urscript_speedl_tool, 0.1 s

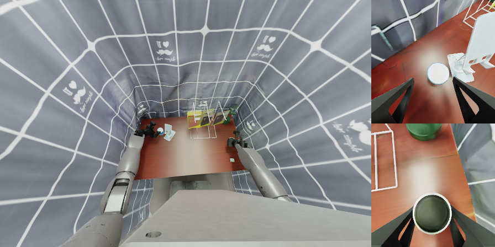R 416 905 330, 7 87 49, 99 1 -15, 59. L -277 886 439, 43 70 56, 79 0 -61, 84. Base. Camera 973, 0 87 50, 100 0 0

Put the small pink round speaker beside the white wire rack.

speedl(in_tool([-0.006, -0.074, -0.020, -0.10, 0.02, -0.16]), a=5) # right
rq_move(120) # right
speedl(in_tool([-0.043, 0.018, 0.020, -0.05, 0.02, 0.05]), a=5) # left
rq_move(17) # left
set_base([0.000, 0.000, 0.00])
